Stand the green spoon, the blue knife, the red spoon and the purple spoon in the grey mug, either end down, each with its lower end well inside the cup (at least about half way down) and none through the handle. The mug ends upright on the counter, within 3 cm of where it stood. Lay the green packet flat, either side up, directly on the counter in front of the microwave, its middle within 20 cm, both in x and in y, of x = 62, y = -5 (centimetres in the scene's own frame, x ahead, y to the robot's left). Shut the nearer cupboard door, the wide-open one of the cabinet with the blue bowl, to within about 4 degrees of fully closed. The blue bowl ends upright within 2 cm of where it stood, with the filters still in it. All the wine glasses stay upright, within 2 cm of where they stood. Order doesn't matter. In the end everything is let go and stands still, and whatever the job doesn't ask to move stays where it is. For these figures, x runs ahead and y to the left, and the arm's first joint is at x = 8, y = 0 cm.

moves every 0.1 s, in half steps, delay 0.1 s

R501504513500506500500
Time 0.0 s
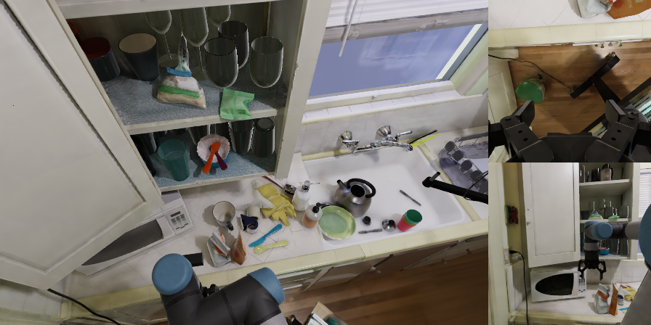C555 R464710275500600496599500514085

R505512547497520501500
R513528596492542503500
R531544644487562506500
R557562680484578507500
R589576702484588509500
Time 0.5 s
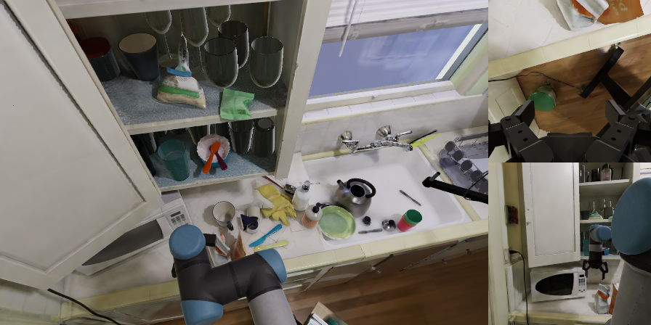C555 R468716294496600491599502486085

R623592709483596510500
R654602700483598510500
R677608677483596510500
R683606645485588511500
R671598610487576512500
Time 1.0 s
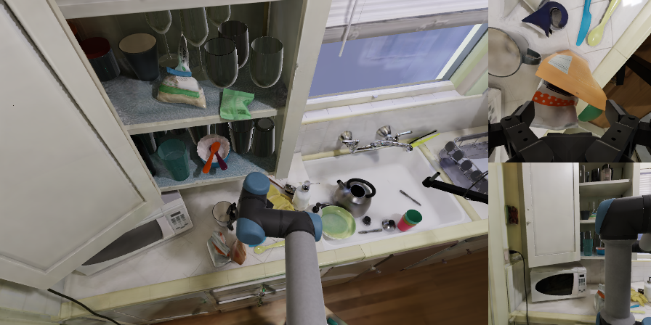C555 R499737338480597487564503423085

R641580574490560509500
R591552541493538506500
R541524516497516503500
R509506504
hold
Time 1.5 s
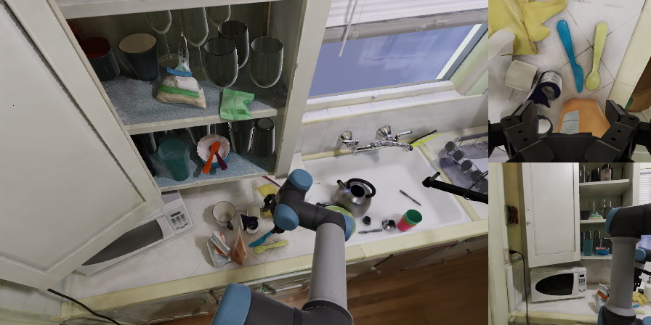C555 R523750351471595490533500406085

hold
hold
R499502497498502499460
R499500497500502500460
R499500497500500500460
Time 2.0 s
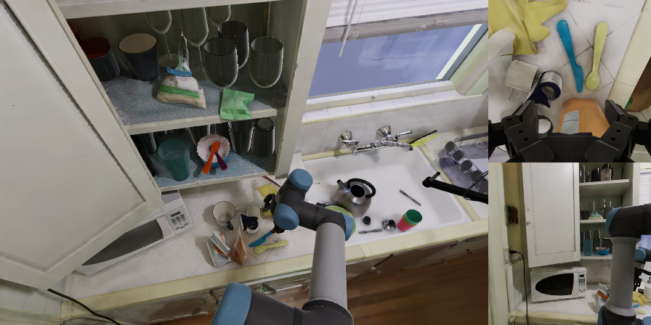C555 R523750351471595490533500406076

R500500500500500500460
R500500500500500500476
R500500500500500500486
hold
hold
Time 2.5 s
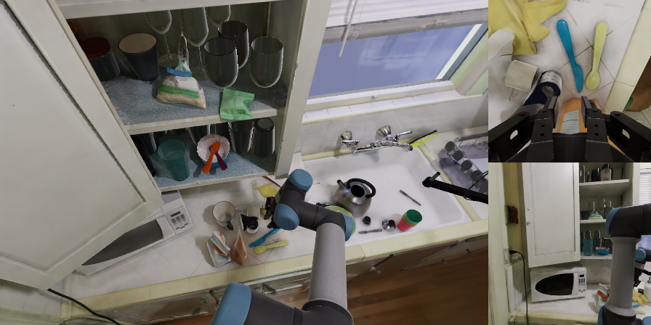C555 R523750351471595490533500406029

R502518501499496502500
R507564505496484505500
R510622506494470509500
R511658500493460512500
R507656492494462515500
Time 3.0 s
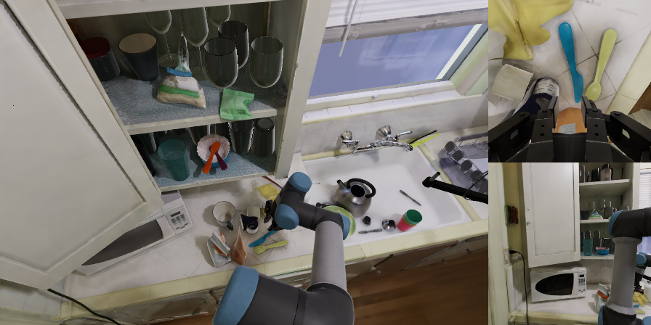C555 R524764352469594484544499410029

R504614489494472510500
R501556492498486506500
R501516496
hold
hold
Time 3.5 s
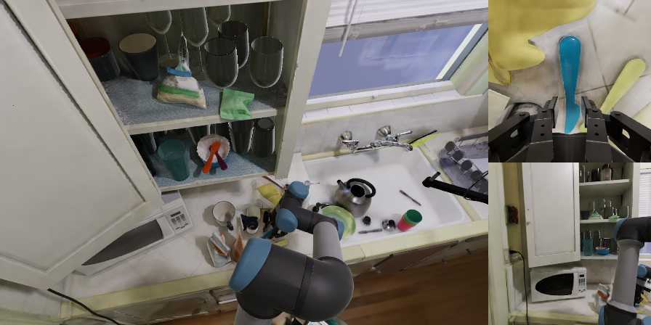C555 R524782351467591477558500418029

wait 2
R501504498
R499504497
R499504497
R500504500
hold
R500504500498502499500
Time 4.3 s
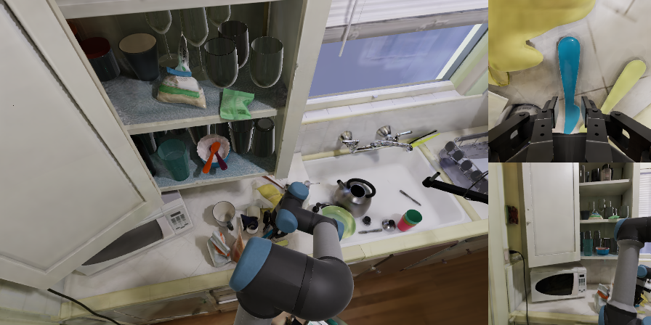C555 R524783350467591477558500418029

hold
R500502500
R499502502
hold
hold
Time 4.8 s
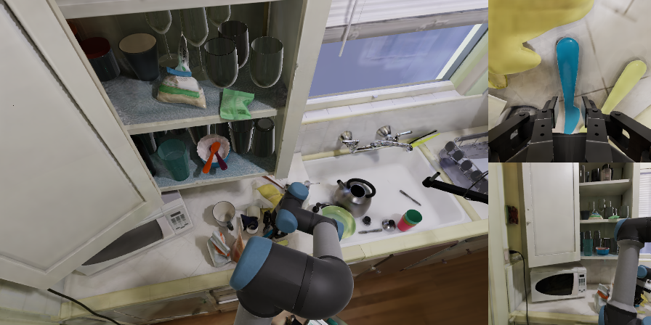C555 R525783350467591477557500418029

R500502500
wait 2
R500502500
R500504500
hold
R500500500
hold
R500498500
R500496500
R500494500
R500494500
R502496501
R501496503
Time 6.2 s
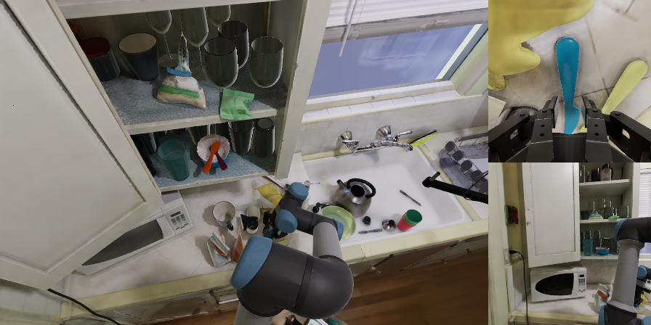C555 R524783350467591476557499418029

R501496503
R501496503
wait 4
R500500500500500500472
R500500500500500500472
R500500500500500500473
R500500500500500500487
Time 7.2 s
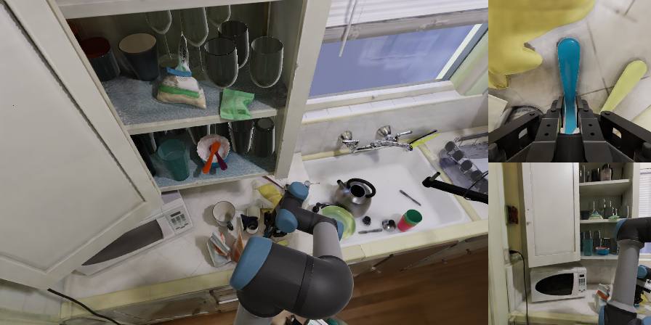C555 R525783351467591476557500418013

R500500500500500500487
R500500500500500500487
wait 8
R501474496
R500450494
R504412480
R506396470
R509380461
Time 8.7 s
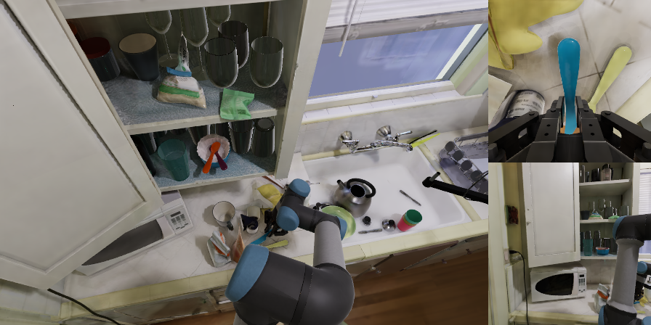C555 R525773348467591476557500418014

R509382461
R509382461
R509382461
R510382459
R510382459
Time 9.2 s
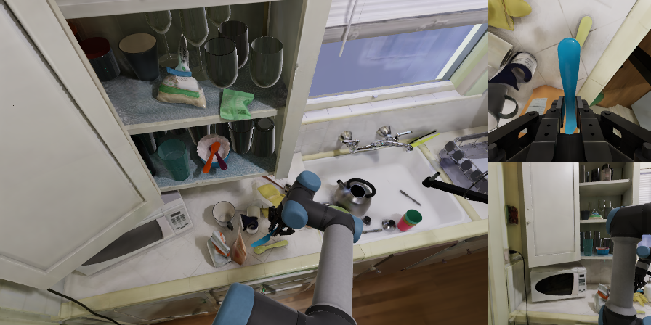C555 R527746339467591476557500418014

R509388463
R508392464
R506420474
R506444481
R503478493
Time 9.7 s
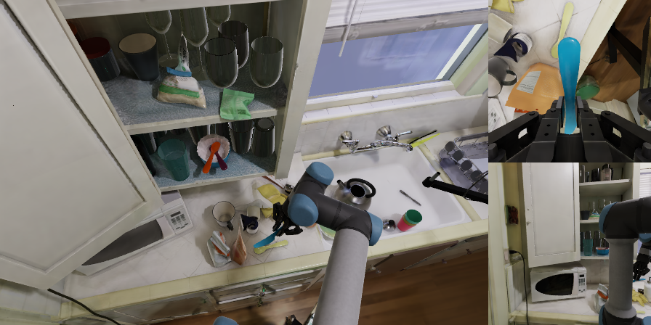C555 R528723331467591476557500418013

R503490497
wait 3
R499504502
R495506507505498498490
R490508513512494496490
R484512517522490494490
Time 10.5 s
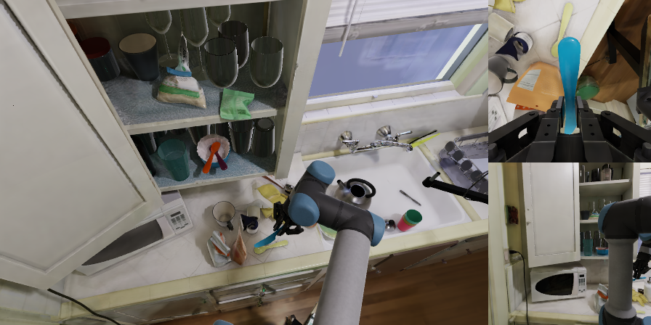C555 R528721331468592478558501418013

R478514523526488493490
R470514527532486491490
R464510531536482491490
R458506530541480489490
R453502531546478488490
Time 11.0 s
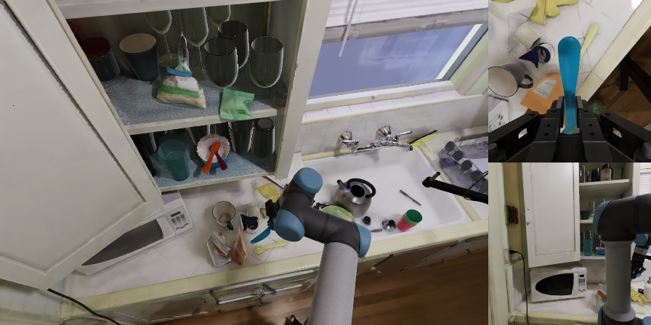C555 R523723338476597498567515427013

R448496528548476487490
R443490524550474488490
R439482518551474486490
R435478511551474486490
R434472504551474486490
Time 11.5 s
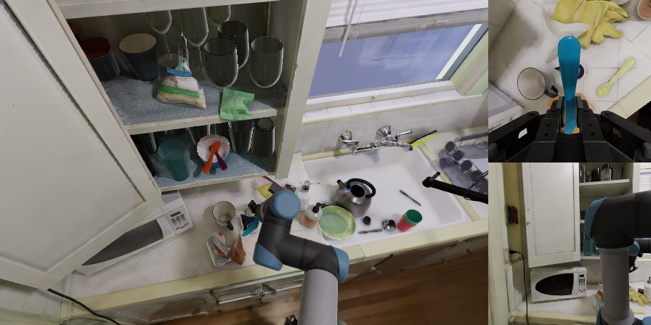C555 R511720344483593532581531450013

R431468496550474488490
R432462488550474488490
R433462479548474489490
R438462473545476490490
R443464471541480490490
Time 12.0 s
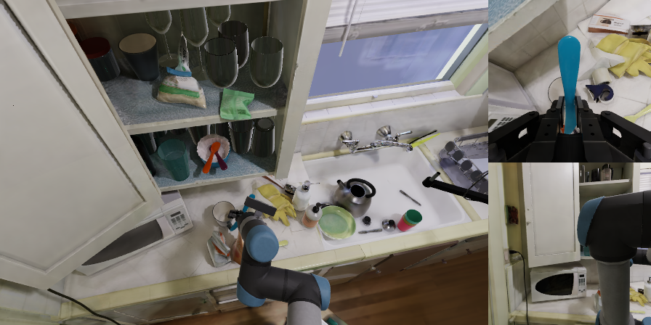C555 R497711342483576563591536482013

R449466466536482491490
R455472467531484493490
R463478470526486495490
R473486476519490497490
R483492484512494498490
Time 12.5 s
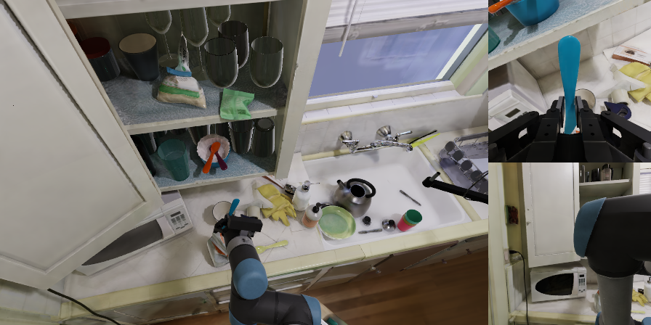C555 R487704336478558578594533503013

R490500492
R495504496
R497506497
R497506497
R497506497
R498504499
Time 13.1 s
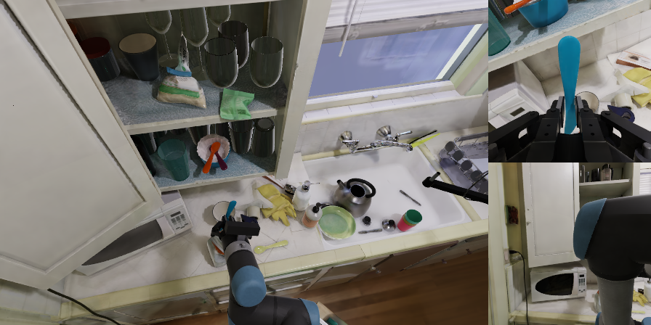C555 R485703334477555580595532506013

hold
hold
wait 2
R500504504499502497490
R502514522495504496490
R504532549492506493490
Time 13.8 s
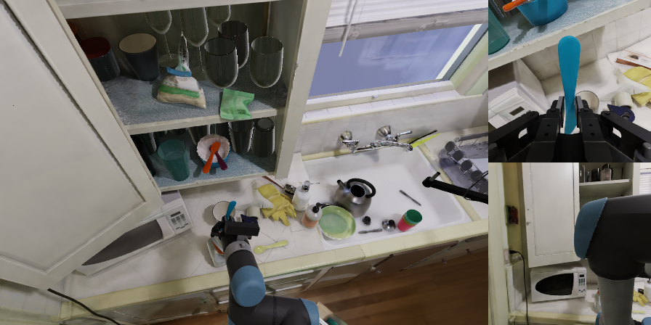C555 R485704335477556580595531505013

R504552575489508491490
R501574593488510487490
R495594604485512483490
R490612606486512481490
R481626600486512481490
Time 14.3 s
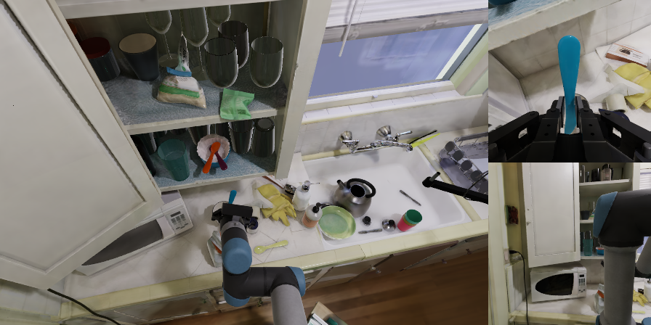C555 R485720353489565575597522495013

R476636587489510480490
R473634573490510481490
R473624556492508482490
R478598539495506485490
R485562522497504490490
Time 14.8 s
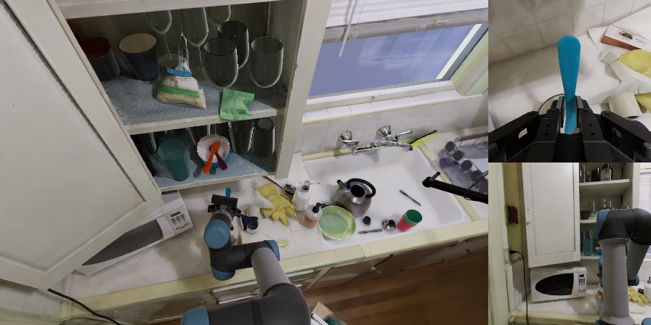C555 R480749369504572569599507486013

R493526512
R498504506
R500498504
R500498504
R500498504
R500498504
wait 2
R500500500500500500523
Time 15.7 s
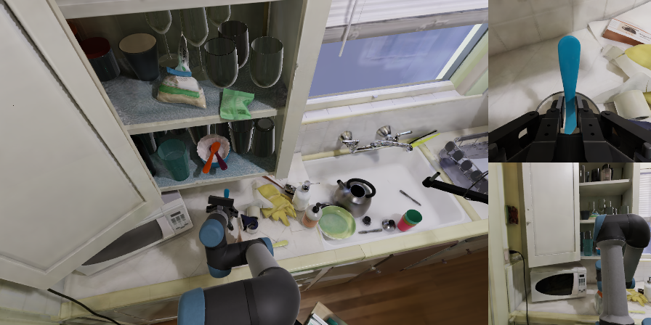C555 R479755372507573568599504485013

R500500500500500500523
R500500500500500500523
R500500500500500500513
R500492494
R500484485
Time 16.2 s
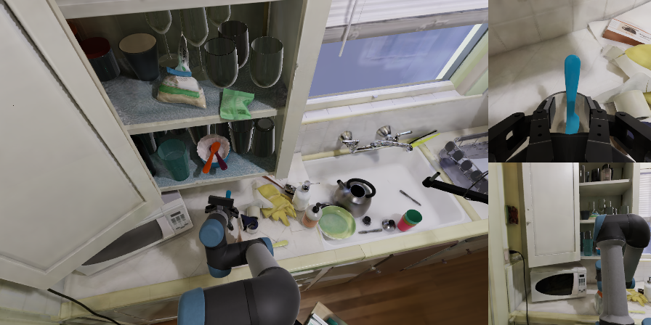C555 R479755372507573568599504485036

R501464466497500501500
R504450452
R527438444487506506500
R546438445478512506500
R564438448470516510500
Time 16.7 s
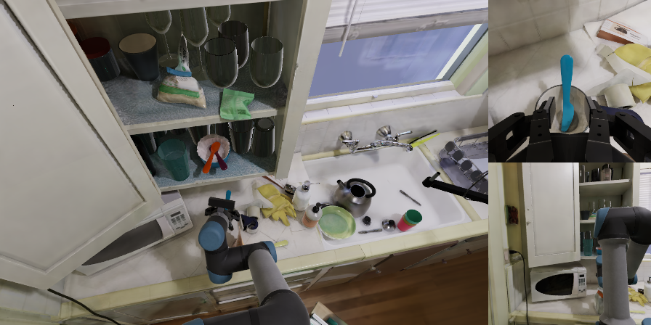C555 R481745364508576565598505483036

R565440451472516510500
R553454465479514509500
R535466477484510507500
R515486491492504503500
R506492496
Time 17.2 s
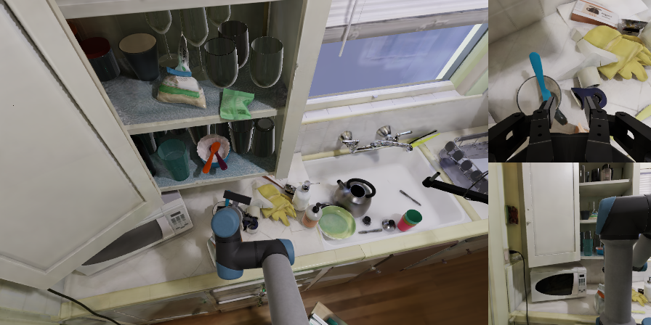C555 R493735355509587549596506472036

hold
hold
hold
R513514499494506504500
R550554499480522513500
R598602492461546527500
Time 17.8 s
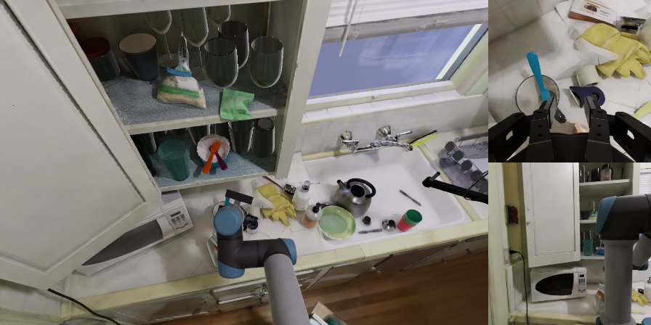C555 R495736355508588546595508469036

R637640475444570542500
R650648455436586552500
R644638437435594556500
R621612430440590553500
R592580438450576544500
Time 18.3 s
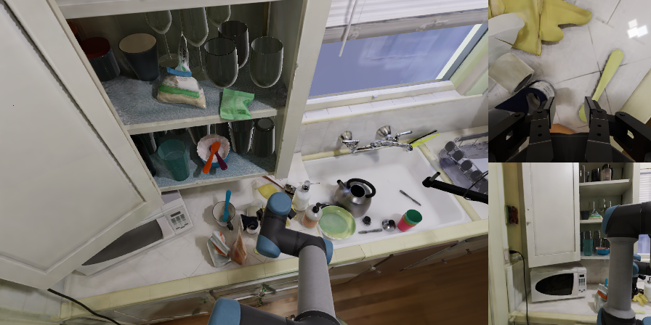C555 R524766346488599504557510418036

R555546460467552530500
R525520482486524514500
R504506495497506503500
hold
hold
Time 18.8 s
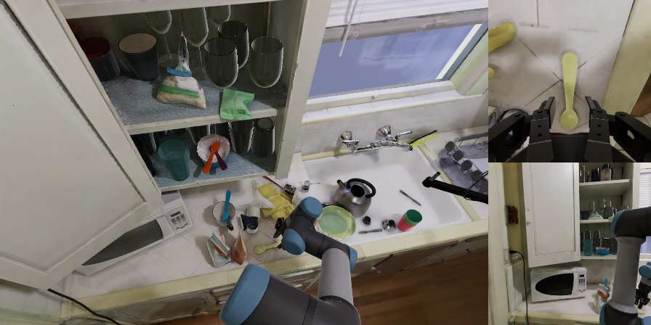C555 R534774339470595491529500404036

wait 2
R496520500498500506500
R486558497495502517500
R484572498494502521500
R488548497496502516500
R496516499
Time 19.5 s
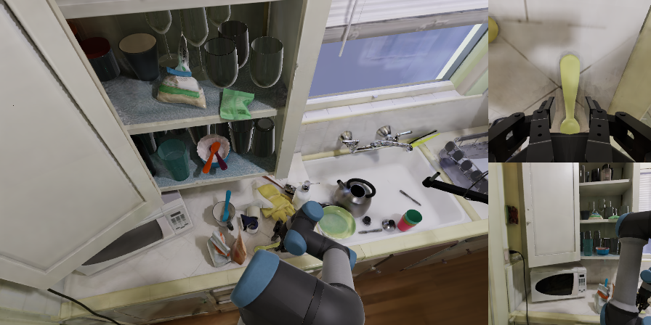C555 R532783339462592489528500404036

hold
hold
hold
R500500500500500500464
R500500500500500500464
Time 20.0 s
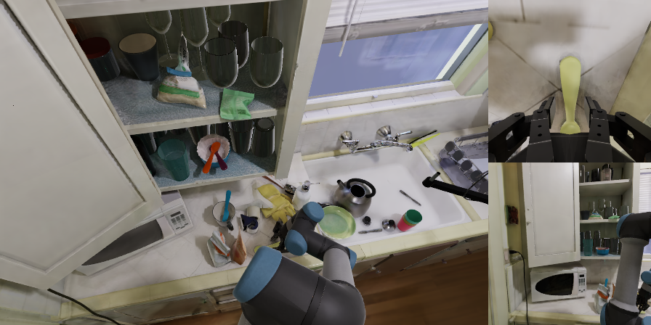C555 R531783339461591489528500404036

R500500500500500500465
R500500500500500500481
R500500500500500500484
R500500500500500500484
R501478496500500500484
R500458494
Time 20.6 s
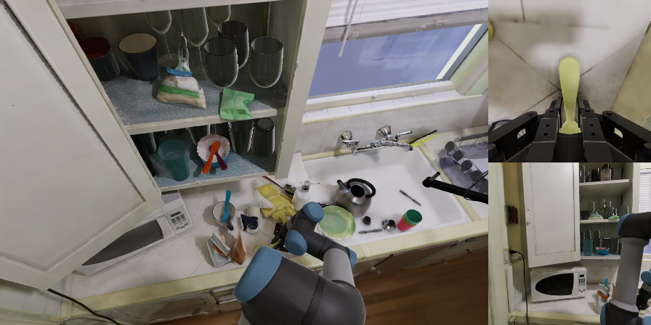C555 R531783339461591489528500404016

R507426473
R511412452
R517400436
R515404435
R515408437
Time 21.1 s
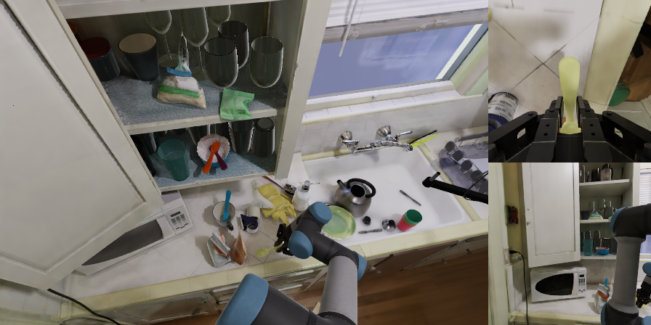C555 R533766330460591489528500404016

R511414440
R509436456
R506458470
R503482486
R502490494
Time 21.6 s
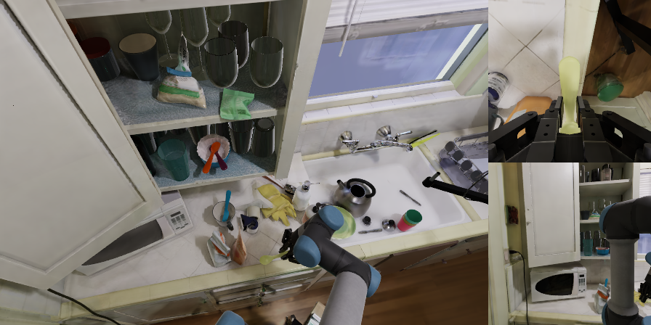C555 R535752320461591489528500404016

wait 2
R501498503501498498490
R501500509504494495490
R501504520509488493490
R499508534517482490490
R495512543522476487490
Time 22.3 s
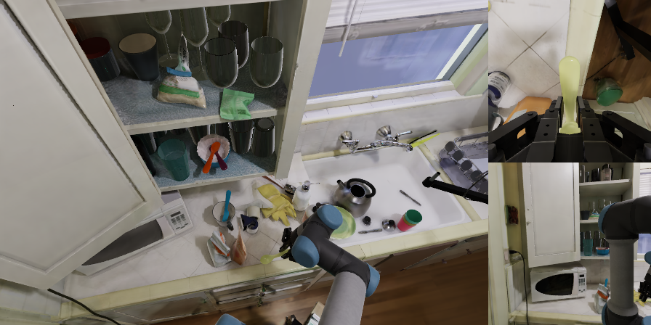C555 R536752322464593490532503405016

R491512555526472483490
R488510562529466481490
R482508571532462479490
R475504574535458477490
R466498579538456474490
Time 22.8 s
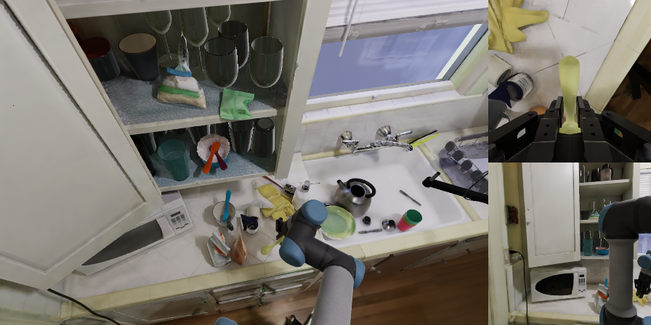C555 R534753336478597505556517419016

R458490582541454473490
R449484583543454474490
R440478579544452472490
R431470576544452472490
R423462568546452471490
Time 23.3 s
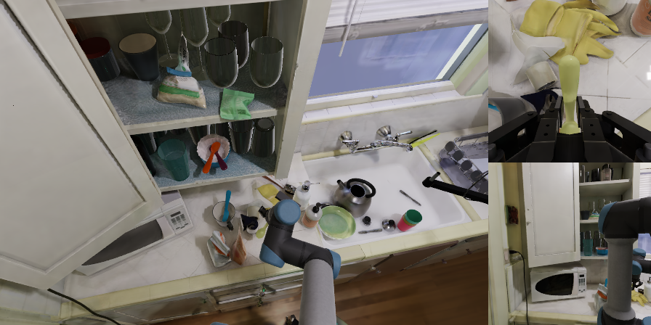C555 R523749354492594533584524452016

R417454561545454473490
R413450551545456473490
R410446541543460474490
R408446530543462474490
R410446520542466476490
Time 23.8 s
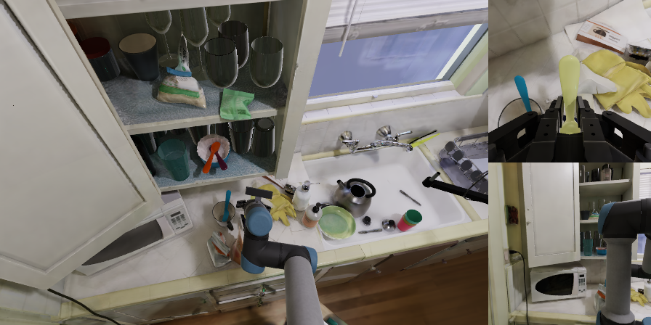C555 R504737367494578563599514492016

R416448511539468479490
R421450503535472482490
R430454498530476484490
R438460492527480487490
R451468493522484489490
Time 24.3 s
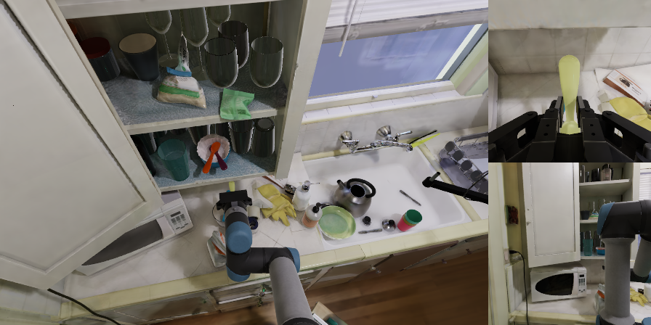C555 R486725370489558581599497516016

R464478492516488491490
R476488495509494495490
R489498496
R496502499
hold
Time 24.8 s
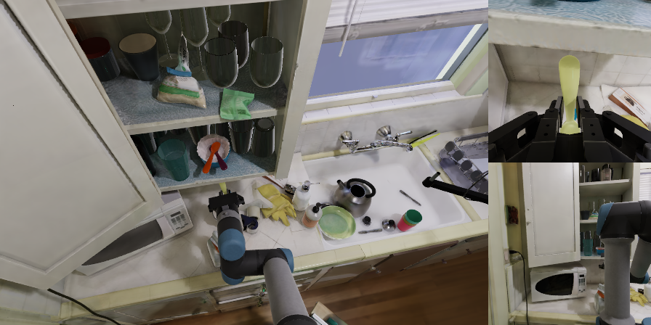C555 R480720369486551585597491522016

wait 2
R494522504495496496490
R483574510483482489490
R467636517471468482490
R458672513463456479490
R461666506465458479490
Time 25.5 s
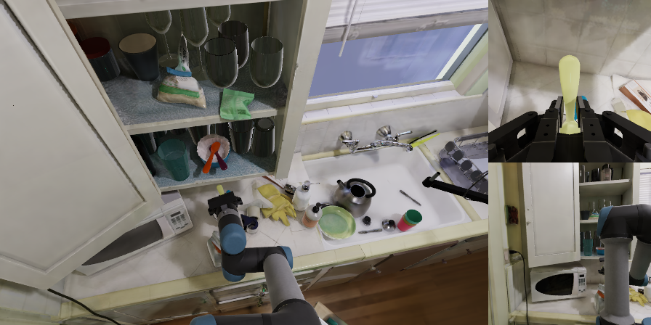C555 R477736370480562576593487535016

R472618500475468488490
R487556499489486496490
R497512501
hold
hold
